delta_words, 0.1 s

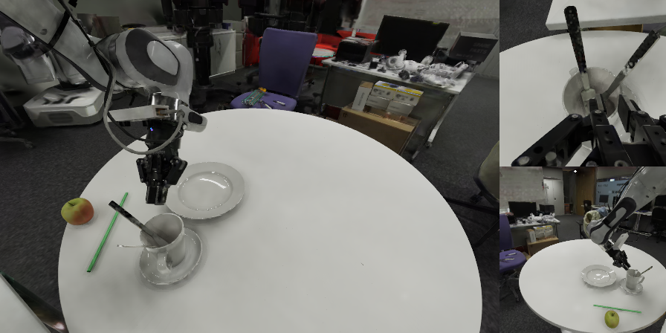R -192 347 309, -6 69 -72, -90 27 34, 21. Camera 511, 2 63 78, 100 -3 0

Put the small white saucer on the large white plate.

R left 30 down 14 away 19 tipaway 4 tipright 20 open 1
